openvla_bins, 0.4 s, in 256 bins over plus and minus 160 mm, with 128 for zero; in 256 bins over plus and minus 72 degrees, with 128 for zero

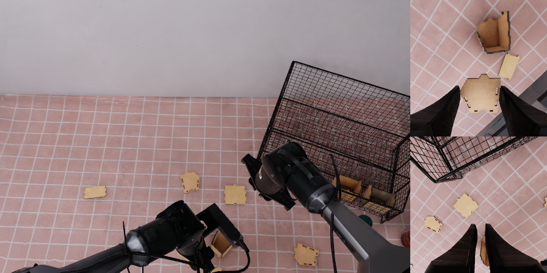R 129 120 838, -7 36 93, 66 71 -23, 12. L -29 250 815, 3 46 89, 61 69 -38, 51. Camera 939, 1 -47 -88

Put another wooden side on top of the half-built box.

128 127 128 128 128 128 29 162 119 144 128 123 119 101
